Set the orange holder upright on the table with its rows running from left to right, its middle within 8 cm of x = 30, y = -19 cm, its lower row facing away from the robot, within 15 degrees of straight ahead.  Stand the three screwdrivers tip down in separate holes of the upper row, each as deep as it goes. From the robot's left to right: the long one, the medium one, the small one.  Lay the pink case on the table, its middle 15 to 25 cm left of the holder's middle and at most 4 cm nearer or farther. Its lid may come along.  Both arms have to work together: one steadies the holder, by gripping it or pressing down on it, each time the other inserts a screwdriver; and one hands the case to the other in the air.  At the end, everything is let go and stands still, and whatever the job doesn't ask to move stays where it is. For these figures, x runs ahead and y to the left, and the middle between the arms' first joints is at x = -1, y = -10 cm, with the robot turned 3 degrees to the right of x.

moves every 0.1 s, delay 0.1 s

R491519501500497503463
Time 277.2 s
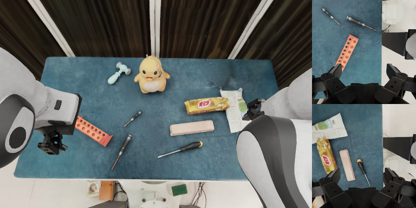C567 R563629284501600502492502400085e555546165 L436635287500600495495495400085e431545173

R481539503500494506463
R469563503498486514466
R460581502496479522476
R458589503494475526485
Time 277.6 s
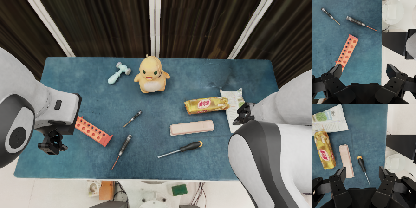C567 R558639285494600503500503400059e557545168 L436635287500600495495495400085e431545173

R459592504493474526494
R460592506494480519500
R461592508495486512500
R465587508496492506500
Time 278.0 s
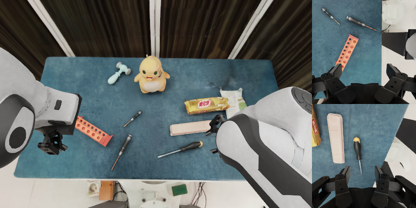C567 R545664286470595495522502402048e563539189 L436635287500600495495495400085e431545173

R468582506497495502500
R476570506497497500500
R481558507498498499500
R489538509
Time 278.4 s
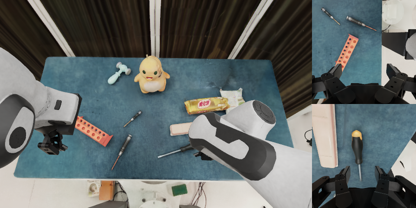C567 R536686286466594491526501404048e557539214 L436635287500600495495495400085e431545173

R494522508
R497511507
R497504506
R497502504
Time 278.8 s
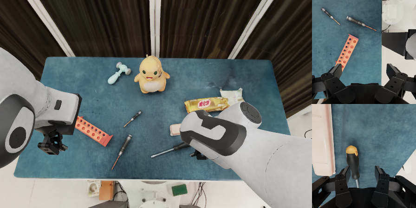C567 R534693287468594490527499404048e552541224 L436635287500600495495495400085e431545173

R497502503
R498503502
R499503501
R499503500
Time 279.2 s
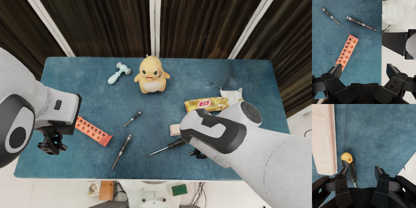C567 R534693288467594490527500404048e552541224 L436635287500600495495495400085e431545173

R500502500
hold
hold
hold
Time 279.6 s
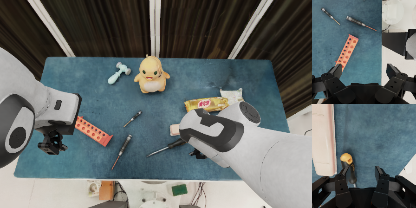C567 R534693288467594490528499404048e552542225 L436635287500600495495495400085e431545173

hold
R488496504500498500492
R475492508500497500492
R464491511500494500495
R458493512499493500500
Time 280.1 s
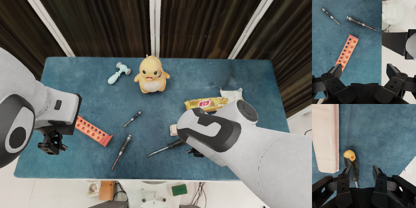C567 R530692289467594491530501405040e551542225 L436635287500600495495495400085e431545173

R466507507498494500500
R475522502497495499500
R487528499497498499500
R494530499
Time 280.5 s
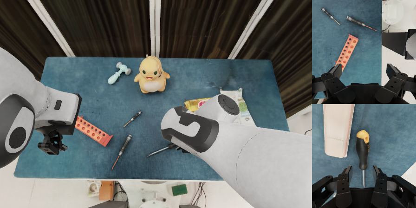C567 R519693292467594489537502407040e547543228 L436635287500600495495495400085e431545173

R498525500
R499520501
R499512503
R500506503
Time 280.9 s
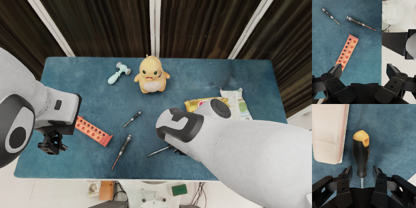C567 R518701291468594487537500407040e543546234 L436635287500600495495495400085e431545173

R500502503
R501499503
R501499502500500500460
R501499502500500500460
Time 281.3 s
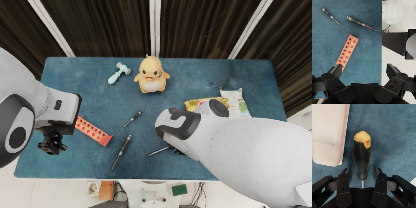C567 R518702291468594487537500407038e542547236 L436635287500600495495495400085e431545173

R501499501500500500463
R501499501500500500472
R501500500500500500480
R501500500500500500480
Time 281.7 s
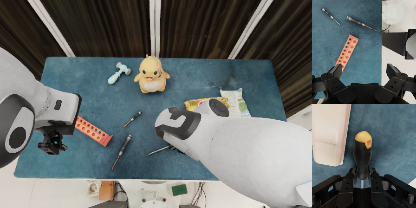C567 R518702291468594487537500407020e542547236 L436635287500600495495495400085e431545173

R501500500500500500480
hold
hold
hold
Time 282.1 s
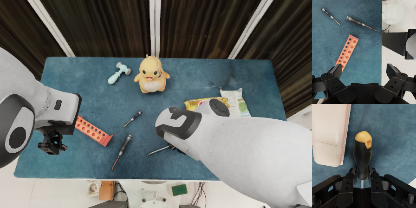C567 R518702291468594487537500407020e543547235 L436635287500600495495495400085e431545173

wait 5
R500486501500502500490
R500472502500504500490
R497460512500511500490
R493451521500517501490
R489456529499522502490
R486465535498524502490
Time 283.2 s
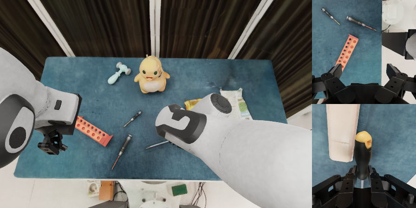C567 R517693298468594494525502403020e545545231 L436635287500600495495495400085e431545173

R489478525497518501490
R488488527497519501490
R488495531496521501490
R485500539497524501490
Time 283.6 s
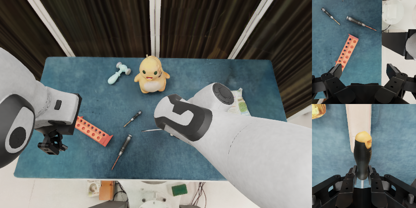C567 R514687307466594499509502400020e546544230 L436635287500600495495495400085e431545173

R483503546497526500490
R486505536498520500490
R484509536498519500490
R484511538499520500490
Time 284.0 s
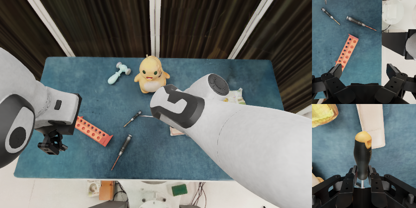C567 R512687317466594505489501401020e543546234 L436635287500600495495495400085e431545173

R486509531499516501490
R486514529499515501490
R487517527499514501490
R489515522499511500490
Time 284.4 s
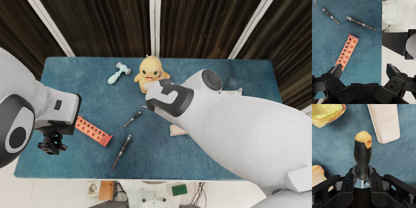C567 R510690326467594509475501403020e540550240 L436635287500600495495495400085e431545173

R490518517499509500490
R491518512499507501490
R491517509500506501490
R493515507500505501490
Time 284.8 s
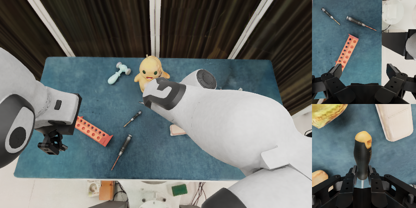C567 R508695330468594510469500405020e538554245 L436635287500600495495495400085e431545173

R494512506500504501490
R496510506
R496507506
R497504506
